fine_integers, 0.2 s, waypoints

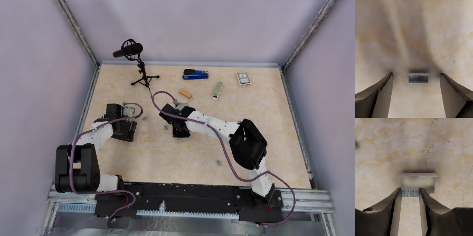R 274 39 41, 35 1 -94, 1 -100 0, 24. L 262 315 16, 33 -7 -94, -22 -98 0, 61. Camera -88 31 913, 46 3 -89, 4 -100 -1
27361,3897,4146,-30871,-189,-5531,2389,26219,31472,1647,30456,-3327,5301,6113

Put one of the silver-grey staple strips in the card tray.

27210,3907,3812,-30986,-189,-5353,1906,26219,31472,1647,30456,-3327,5301,5988
